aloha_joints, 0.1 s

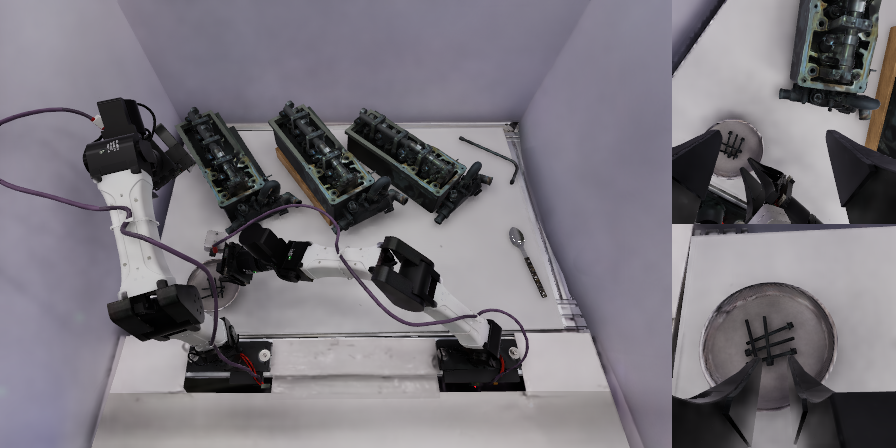R joints 69 138 106 8 -18 -7, 184 328 92, 1 92 -39, 100 -2 -2, 22. L joints 17 85 106 -73 -5 -25, 317 404 311, 55 26 -80, 63 -75 19, 86. Camera -169 40 963, 49 0 -87, -1 -100 -1
[0.298, 1.491, 1.844, -1.273, -0.080, -0.428, 0.99, 1.213, 2.404, 1.845, 0.136, -0.309, -0.129, 0.25]

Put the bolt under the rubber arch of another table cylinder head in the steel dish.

[0.298, 1.491, 1.844, -1.273, -0.080, -0.428, 0.99, 1.172, 2.311, 1.663, 0.363, -0.109, -0.034, 0.25]
